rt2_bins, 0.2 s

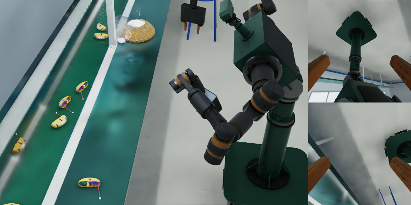R 521 -435 173, 1 1 -100, -94 35 -1, 72. L 368 336 202, -34 -36 -87, 74 -67 -1, 72. Base. Camera 387 1770 1331, 13 -78 -61, -99 -16 0

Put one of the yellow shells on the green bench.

0 128 128 128 128 128 128 0 128 128 128 128 128 128 1 134 133 128
